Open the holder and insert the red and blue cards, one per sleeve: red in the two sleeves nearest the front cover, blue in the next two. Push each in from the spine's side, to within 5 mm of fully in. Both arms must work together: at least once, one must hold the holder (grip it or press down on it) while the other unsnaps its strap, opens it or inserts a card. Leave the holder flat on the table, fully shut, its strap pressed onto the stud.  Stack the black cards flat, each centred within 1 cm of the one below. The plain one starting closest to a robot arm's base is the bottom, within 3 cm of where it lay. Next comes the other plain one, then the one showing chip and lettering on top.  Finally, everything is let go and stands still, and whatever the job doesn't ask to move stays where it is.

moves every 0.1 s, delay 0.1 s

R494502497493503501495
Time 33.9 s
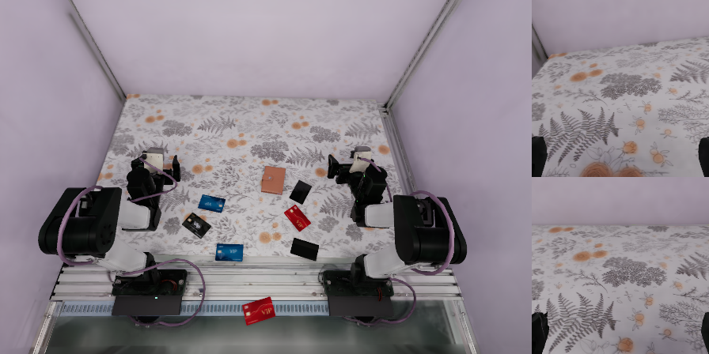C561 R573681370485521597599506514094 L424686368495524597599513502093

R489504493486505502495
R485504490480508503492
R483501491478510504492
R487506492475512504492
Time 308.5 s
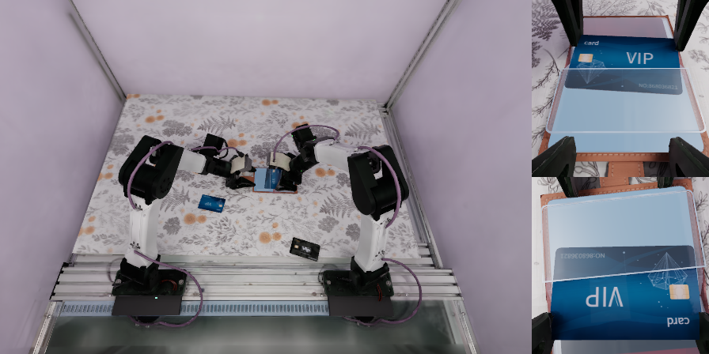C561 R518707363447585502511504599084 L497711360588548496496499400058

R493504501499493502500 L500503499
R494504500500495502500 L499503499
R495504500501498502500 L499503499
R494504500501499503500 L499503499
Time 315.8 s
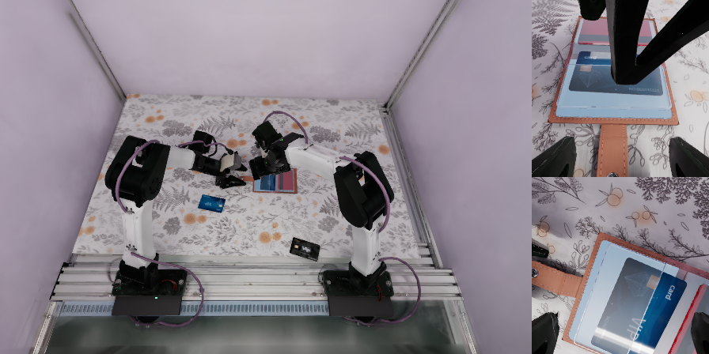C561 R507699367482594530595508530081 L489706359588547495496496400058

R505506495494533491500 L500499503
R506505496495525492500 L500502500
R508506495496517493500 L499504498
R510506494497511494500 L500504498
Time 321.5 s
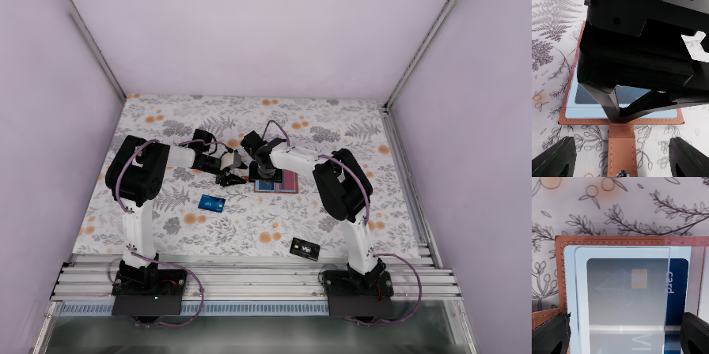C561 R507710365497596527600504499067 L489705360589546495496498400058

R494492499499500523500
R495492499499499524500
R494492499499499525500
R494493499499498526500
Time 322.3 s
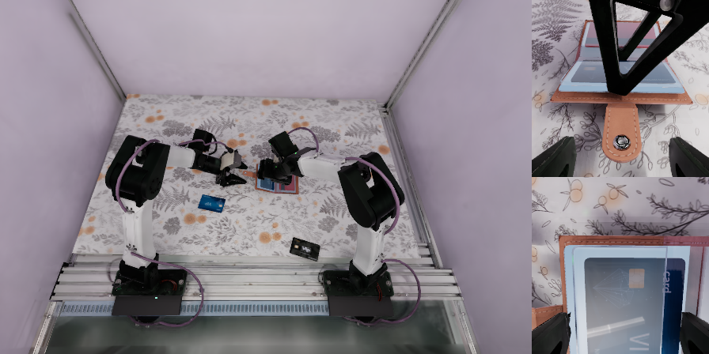C561 R510707365459586530590544498067 L489705360589546495496498400058

R493497499498498514500
R492499499499498509500
R493500500499499506500
R493500500499499506500
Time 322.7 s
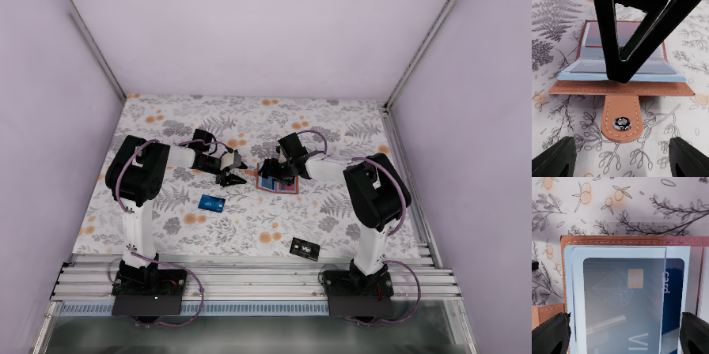C561 R510706365450581529585553498067 L489705360589546495496498400058

R493500500499499505500
R493500500499499505500
R493500500499498504500
R493500500499498504500
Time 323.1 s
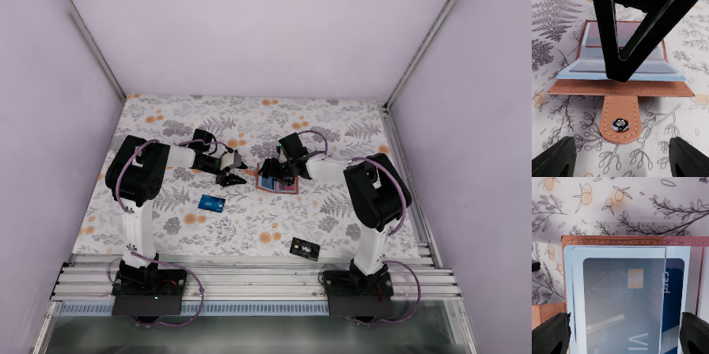C561 R510706365449581529584554497067 L489705360589546495496498400058

R493500500500498504500
R494500500500498503500
R496501500
R498501501
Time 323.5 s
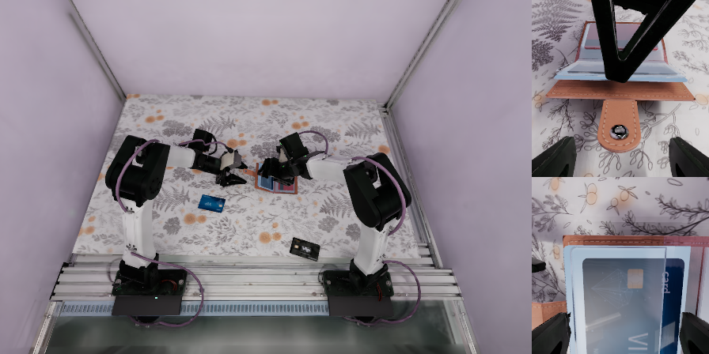C561 R510706365446579528582557497067 L489705360589546495496498400058

hold
hold
hold
R500501501500500499490
hold
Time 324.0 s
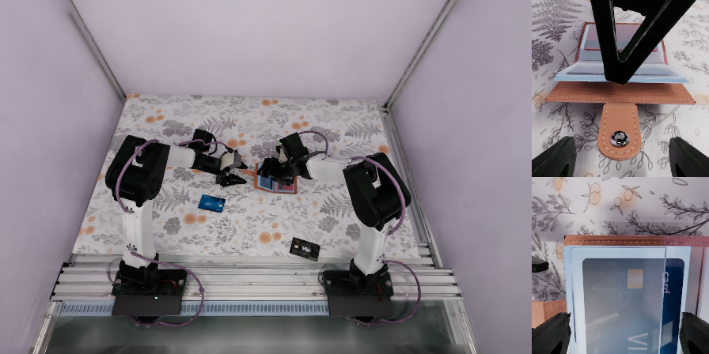C561 R509706365445579528582558497067 L489705360589546495496498400058

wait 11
R499503501500500492490
R498505501500500485490
R498506501500500479490
R499507499501500474490
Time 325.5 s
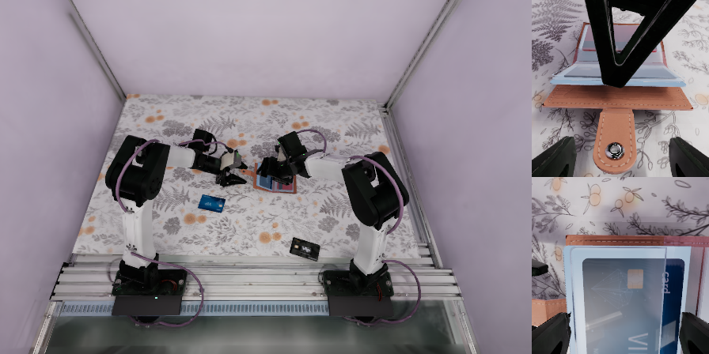C561 R508706366448581528584554497066 L489705360589546495496498400058

R502508497501500472490
R505508497501500471486
R505507497501500470493
R505507497500500470487
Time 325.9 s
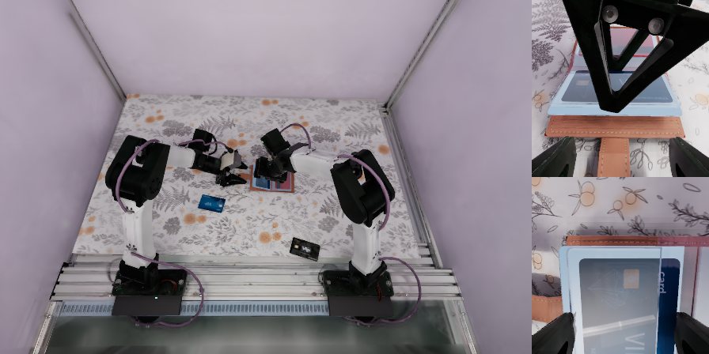C561 R506708366468591528594534497060 L489705360589546495496498400058

R505507497500500470493
R506506497500500471493
R507503496501500479493
R507501497501500486490
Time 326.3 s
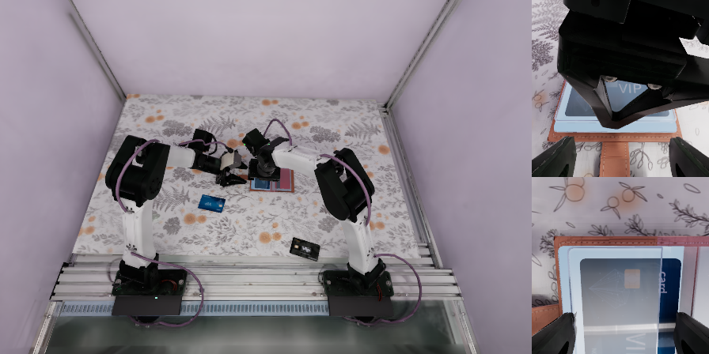C561 R505709366492596527600509498060 L489705360589546495496498400058

R507499497501500492490
R506499496500500494490
R506499496500500495490
R506499496500500495490
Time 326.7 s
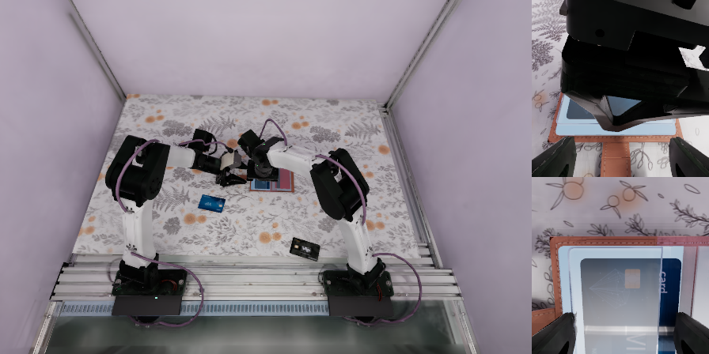C561 R504710366496596528600504498060 L489705360589546495496498400058

R506499496500500495490
R506499497499500496490
R506499497499500497490
R504499498
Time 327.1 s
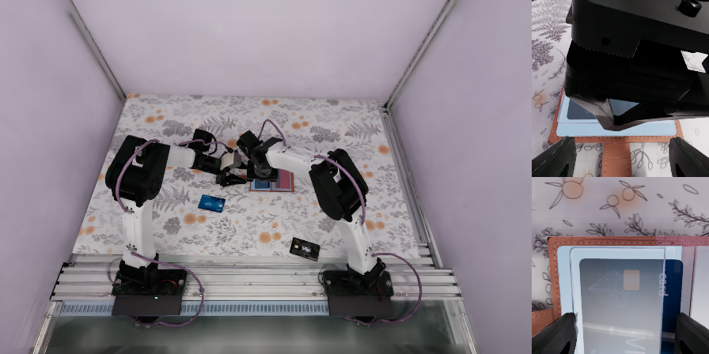C561 R505710366498596528600502499057 L489705360589546495496498400058

R503499498499500499492
R503499498499500499493
R502499498499500499493
R502499499
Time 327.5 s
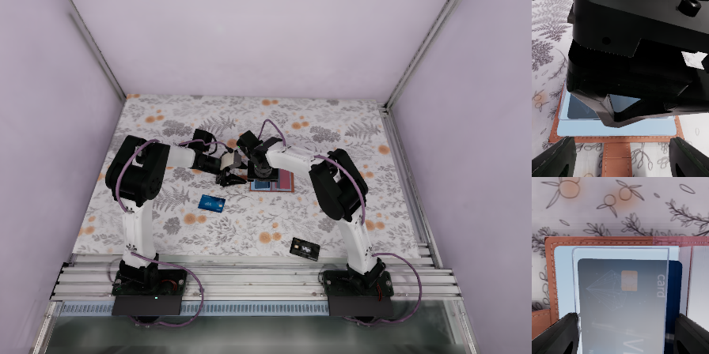C561 R505710366499596528600502499055 L489705360589546495496498400058

R502499499
hold
hold
hold
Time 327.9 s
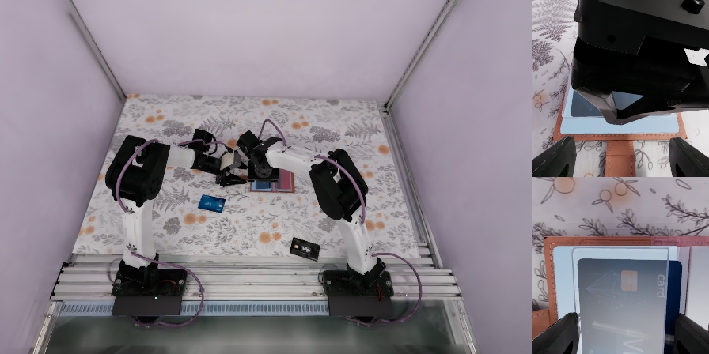C561 R505710366500596527600500499055 L489705360589546495496498400058

hold
R500499501501500501516
R500499501501500501516
R499499501501500501513
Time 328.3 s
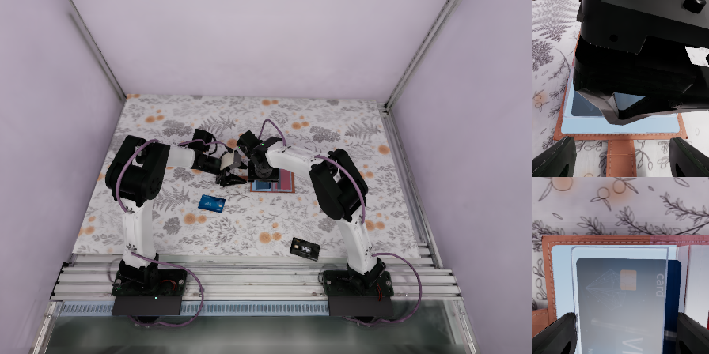C561 R506710365501596527600499499063 L489705360589546495496498400058

R497500501
R496500501
R496500501
R496492501
R496484501
R497476501
R497469501
R496469504
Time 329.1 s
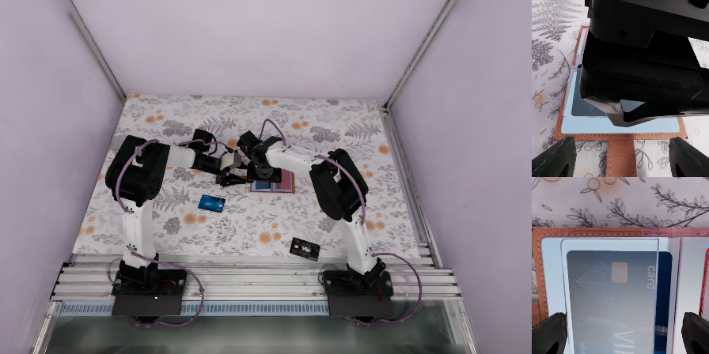C561 R507709364502597525600498499070 L489705360589546495496498400058

R495471506503500503500
R496475506504500503500
R496477506504500503500
R495478507504501503500
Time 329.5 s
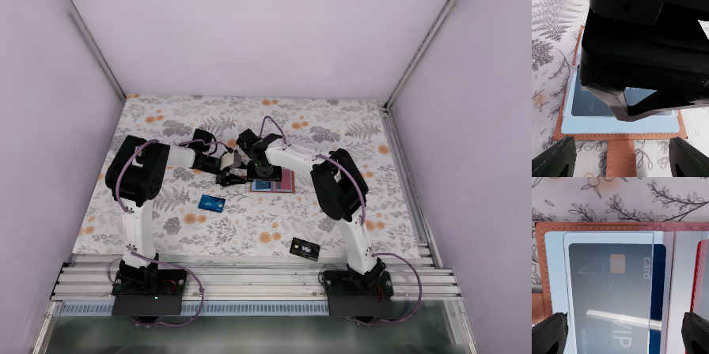C561 R507707364503597523600497499070 L489705360589546495496498400058

R495478507505501504500
R495479508505500504500
R496483506504500503500
R498490504503500502500
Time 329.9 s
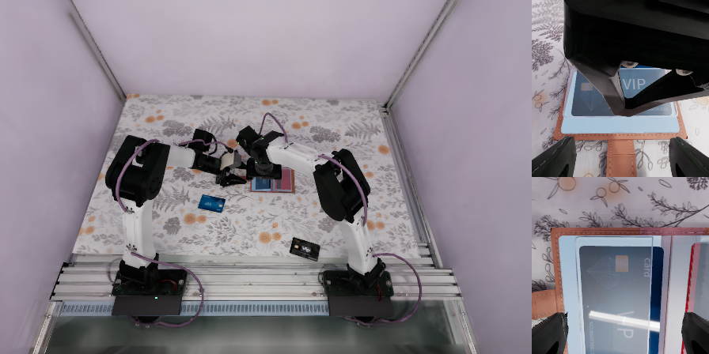C561 R506703365501597525600499499070 L489705360589546495496498400058

R499499502
R501504500
R502505500
R502505500
R501505500
R501505500
R501504500
R502504500
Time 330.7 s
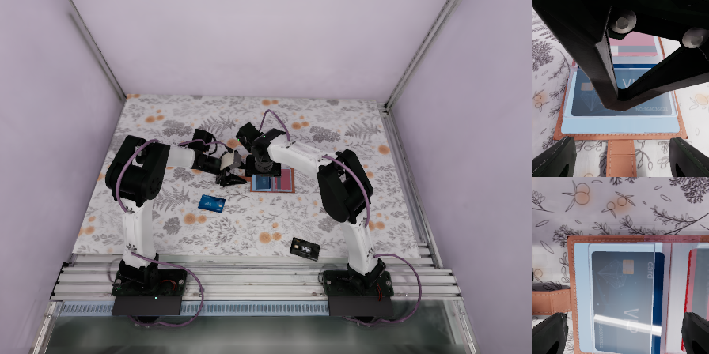C561 R505701366499596527600501499070 L489705360589546495496498400058

R502504499
R502504499
R501503500
R501502500
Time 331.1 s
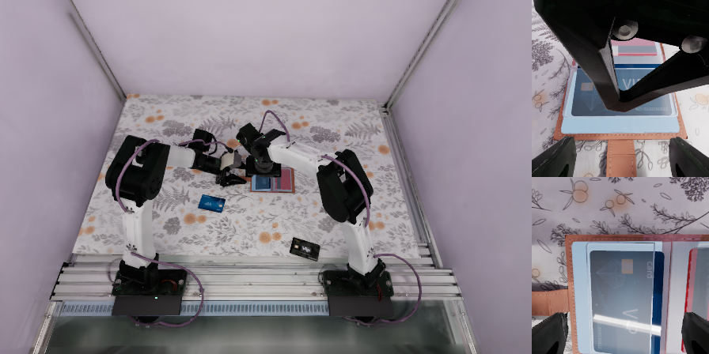C561 R505701365499596527600501499070 L489705360589546495496498400058

hold
R501502500
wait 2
R500507501500500498493
R500511501500500497493
R499514501499500496494
R499516501499500496500
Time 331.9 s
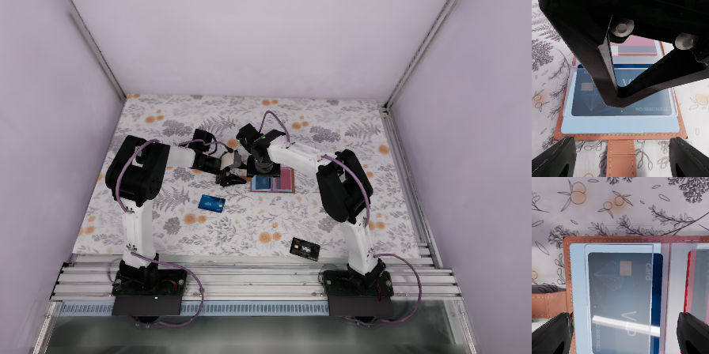C561 R506702366500596528600500499064 L489705360589546495496498400058

R498514500499499497500
R496507501
R495502501
R495503501
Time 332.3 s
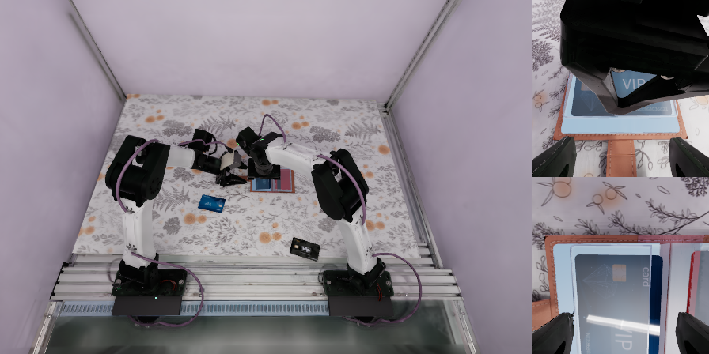C561 R507706366503596526600497498063 L489705360589546495496498400058

R495505501
R495507500
R496509500
R496510499
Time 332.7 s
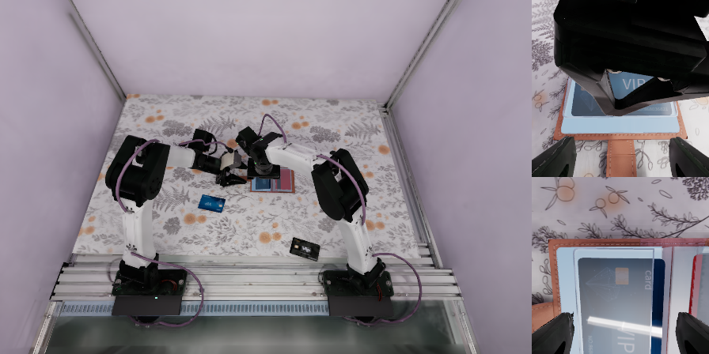C561 R506706366503596527600498498063 L489705360589546495496498400058

R497511498
R498511497
R499510497
R498508497
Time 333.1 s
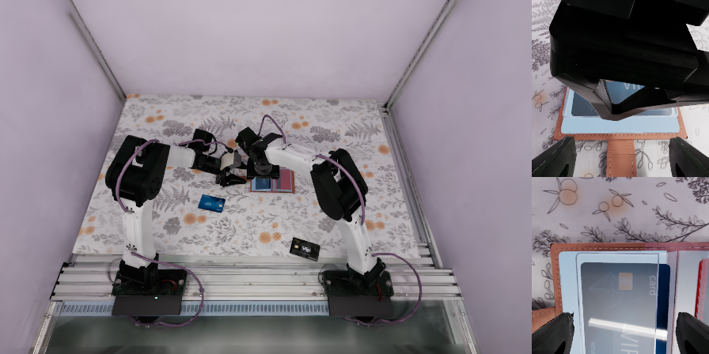C561 R506707367502596528600498498063 L489705360589546495496498400058

R498507497
R499507497
R499507497
R498507497
R498504497
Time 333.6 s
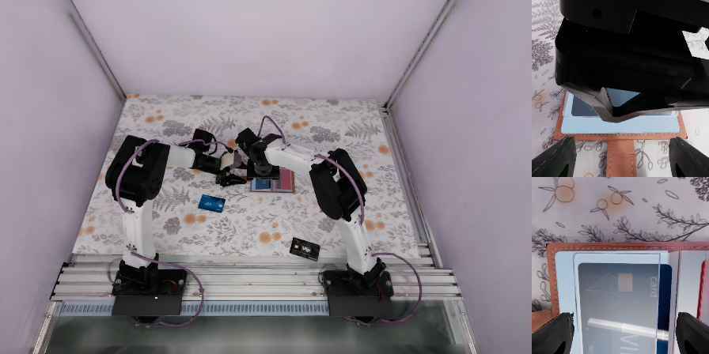C561 R506708366503596527600497499063 L489705360589546495496498400058

R498501498
hold
hold
hold
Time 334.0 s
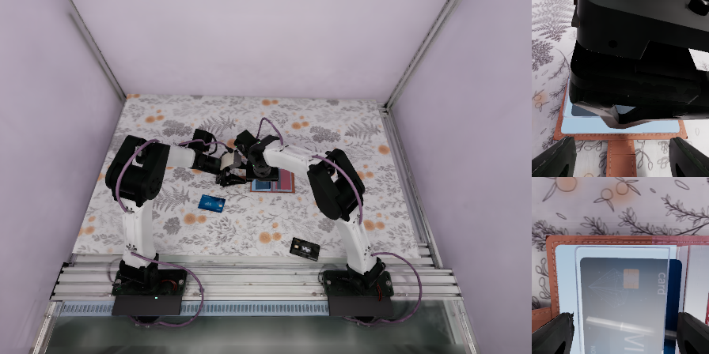C561 R505709366503596527600497499063 L489705360589546495496498400058

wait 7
R501499501500500500495
R501499501500500500495
R500499501500500500492
R500499501500500500492
R500499501500500500492
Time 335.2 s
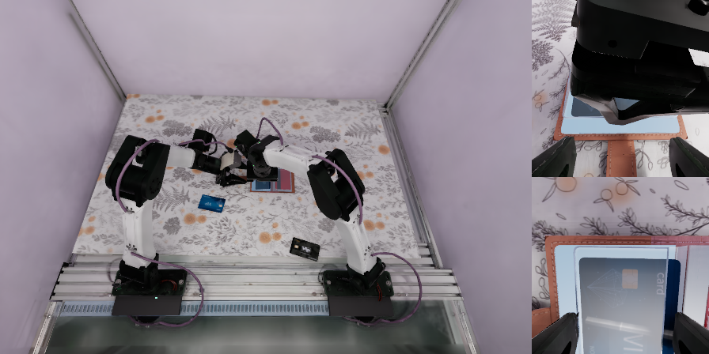C561 R505709366503596527600497499057 L489705360589546495496498400058

R500499501500500500493
R500499501500500500495
R500499501500500500495
R500498501500500505506
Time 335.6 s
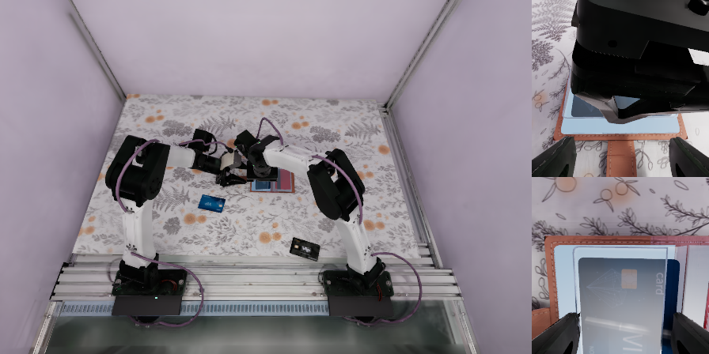C561 R505709366503596527600497499056 L489705360589546495496498400058

R499497501500500510500
R498497500500500515500
R497496499500500519500
R499493499499500521500
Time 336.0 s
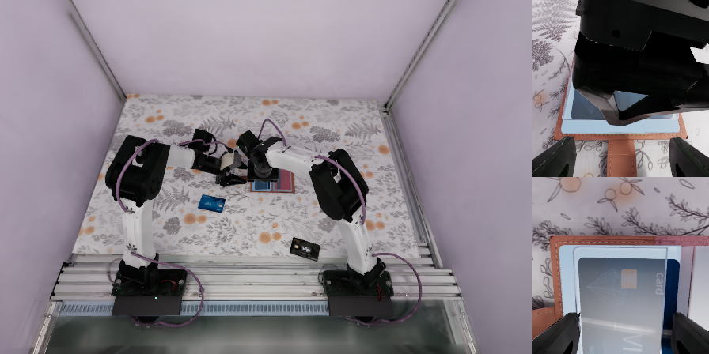C561 R505709365497596527600503499056 L489705360589546495496498400058

R499491499499499523500
R498490500499499524500
R498490500500499525500
R497490500500499526500
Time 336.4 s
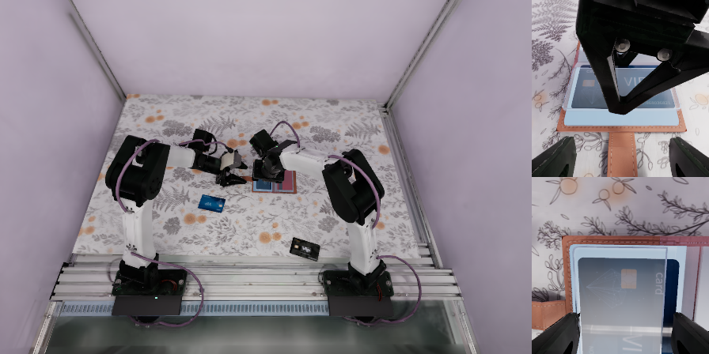C561 R507708365480594527598521498056 L489705360589546495496498400058

R497490500500499528500
R497490500500498529500
R498490499500498530500
R497491499500499523500
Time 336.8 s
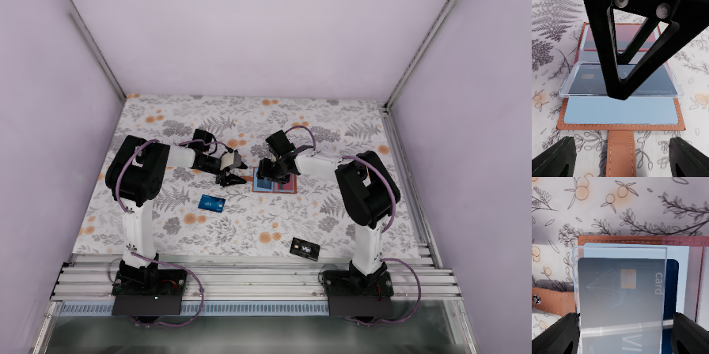C561 R508707365459587528590543498056 L489705360589546495496498400058

R496493499500499515500
R496495499500499509500
R496495500500499506500
R496495500500499506500
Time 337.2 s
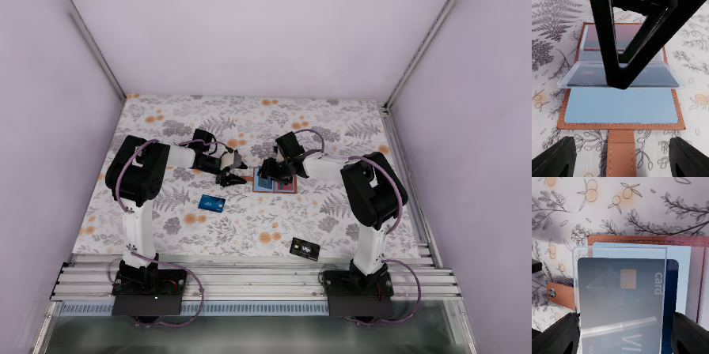C561 R509707365450582528585553498056 L489705360589546495496498400058

R496496500500500506500
R496496500500500505500
R497496500500500504500
R497497500
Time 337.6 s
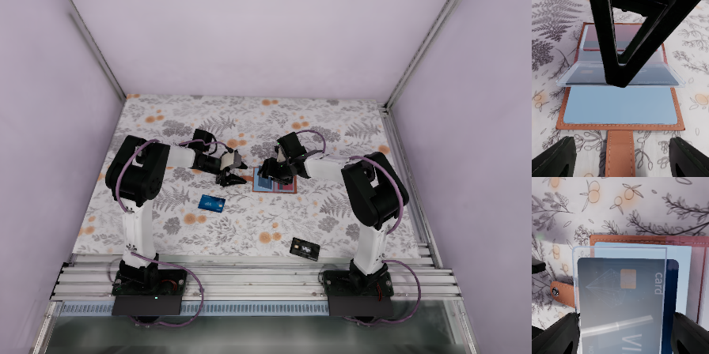C561 R509706365447580528583556498056 L489705360589546495496498400058

R497497500
R498497499
R499498499
R499498499
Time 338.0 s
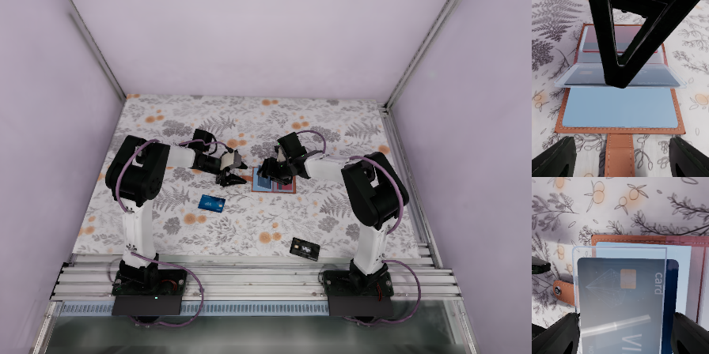C561 R508706365446579528582557498056 L489705360589546495496498400058

hold
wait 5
R499500500500500494500
R498502500500500488500
R499504501500500483500
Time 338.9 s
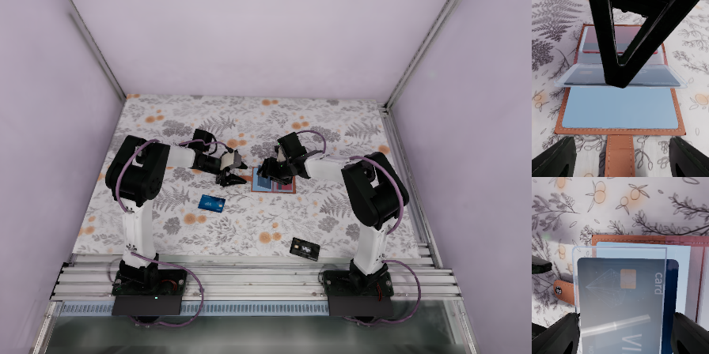C561 R508706365446580528582557497056 L489705360589546495496498400058

R498506501501500479500
R499511501500500477500
R503518500499500474500
R506523500498501472500
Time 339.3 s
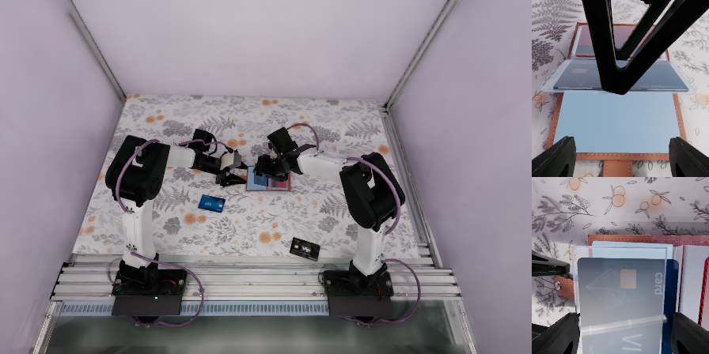C561 R505703366456585529588547499056 L489705360589546495496498400058

R509524499499501471500
R509522498499500471500
R510520498499500471500
R510519499499501470500
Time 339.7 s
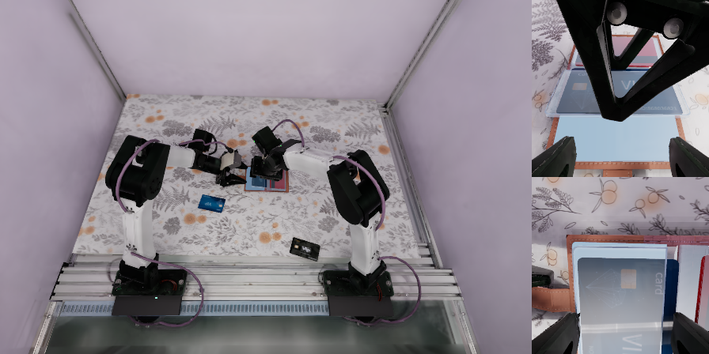C561 R503705366473592528596528499056 L489705360589546495496498400058

R511519499499501470500
R513518498499501475500
R516516497499501481500
R517513497499502486500
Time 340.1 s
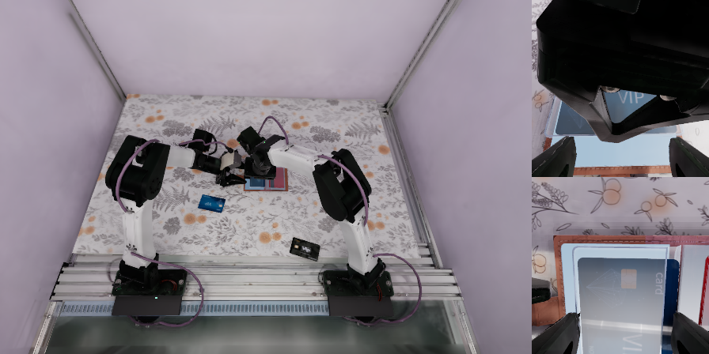C561 R501707366489596527599511500056 L489705360589546495496498400058

R515512498500502489500
R513511498499501490500
R512512498499501491500
R510511498499501492500
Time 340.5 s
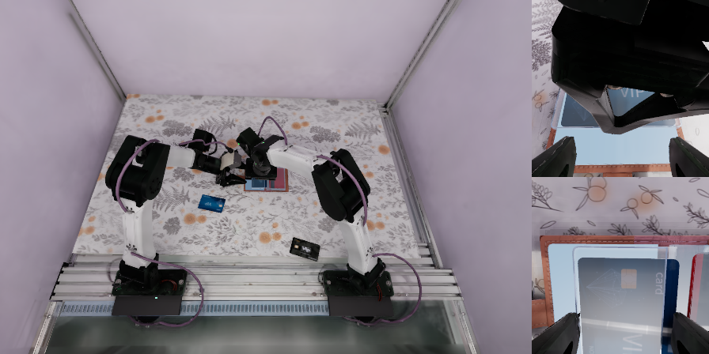C561 R503707366494596528600506500056 L489705360589546495496498400058

R506509498499501494500
R505508498499500495500
R505508498499500497500
R505507498
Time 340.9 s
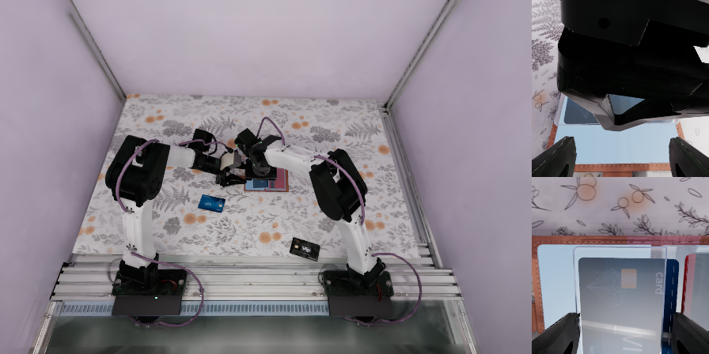C561 R503708366498596528600502499056 L489705360589546495496498400058

R505507498
R505507498
R505507498
R504507498
R503507497
R503507497
R503507497
R503507497
R503506497
R503506497
R503507497498500499516
R503507497498500499516
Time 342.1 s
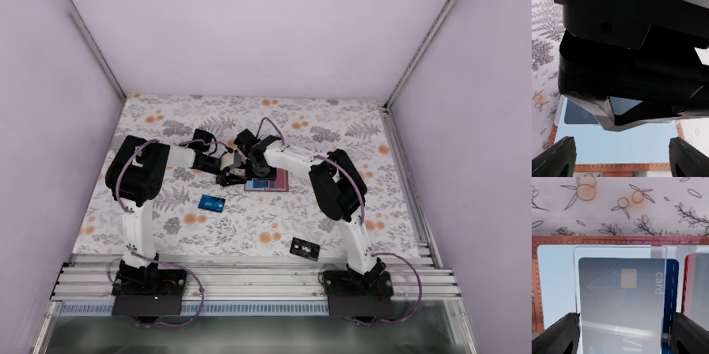C561 R503708366499596528600502500057 L489705360589546495496498400058

R502505497499500499512
hold
R501499498
R501499498
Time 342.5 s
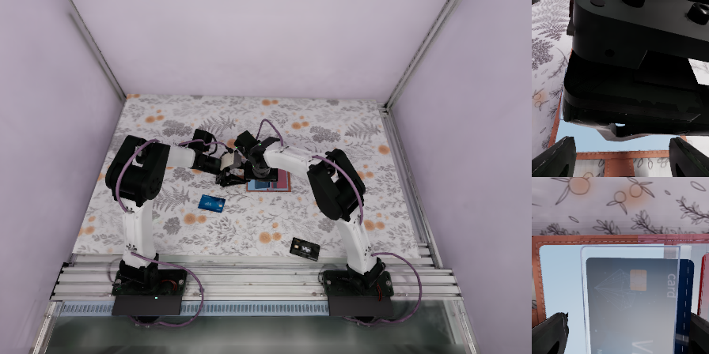C561 R504710366499596528600501499070 L489705360588547495496498400058

R501491498
R501482498
R501474498
R500465499
R500466500
R496467503
R492469507504500504500
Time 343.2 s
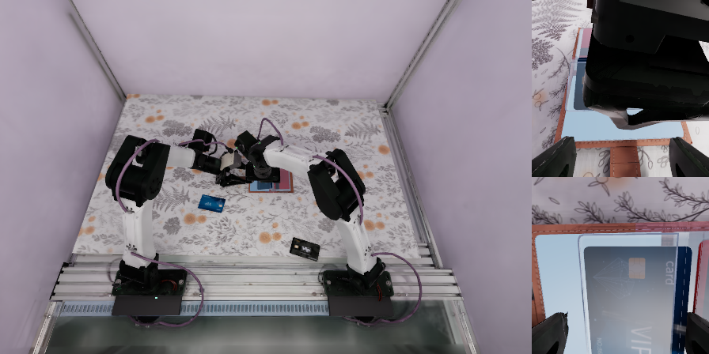C561 R506709364504597523600496499070 L489705360588547495496498400058

R490469509505500505500
R489469510506500506500
R487470512506500507500
R487472512506500507500
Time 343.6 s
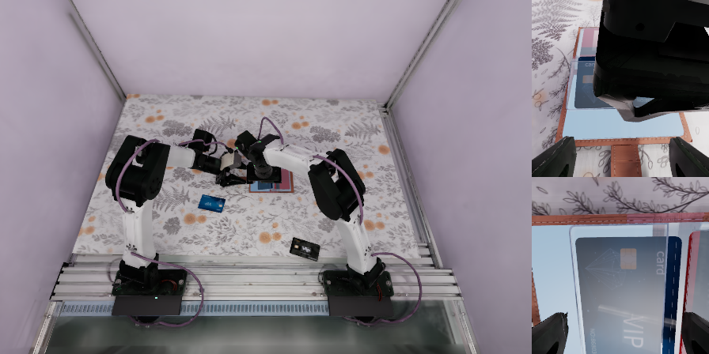C561 R507708363506597522600494499070 L489705360588547495496498400058

R490476508505500506500
R494482504504500504500
R497490501502499503500
hold
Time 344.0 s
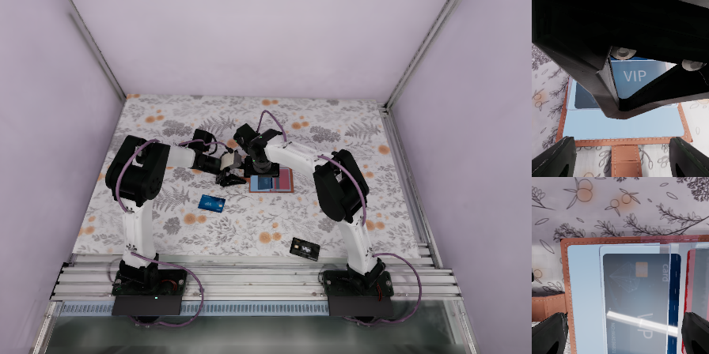C561 R504701366501596527600499499070 L489705360588546495496498400058

R500505499
R500506499
R500506499
R500506499
R499506498
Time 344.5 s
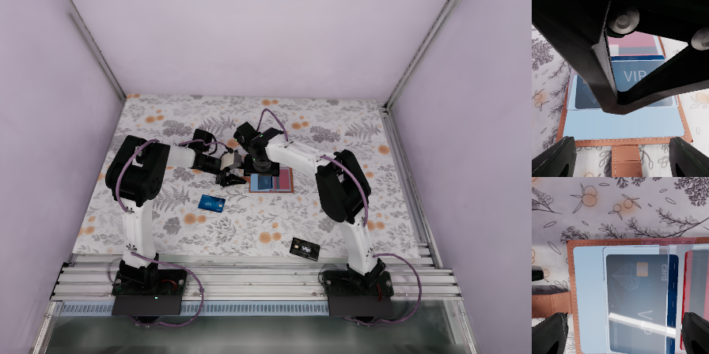C561 R504700366500596528600500499070 L489705360588546495496498400058

R500506498
R500506498
R500504499
R500503499
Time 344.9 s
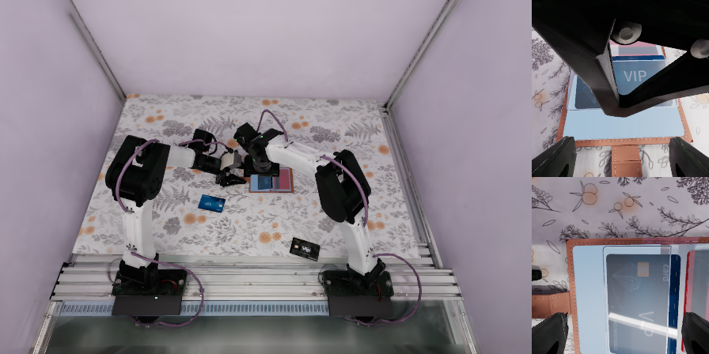C561 R504701366500596528600500500070 L489705360588546495496498400058

R500503499
R500503499
R501502500
R506500499494500502495
R512497498489499504495
R517495497485498506492
